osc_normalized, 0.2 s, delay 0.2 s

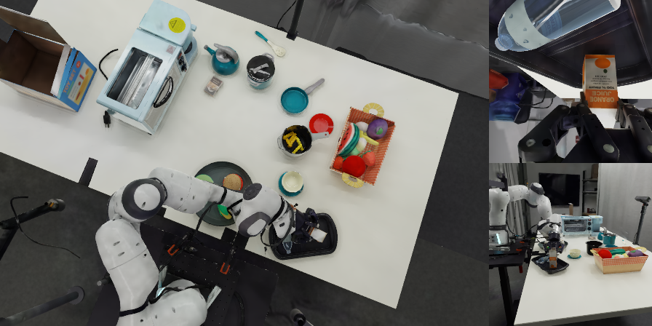R 376 -379 70, -14 -80 -58, 99 -17 -1, 36. Camera 315 -120 1395, 16 6 -98, 34 -94 0

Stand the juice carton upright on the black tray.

[0.000, -0.003, 0.001, -0.005, 0.002, -0.003, -0.99]
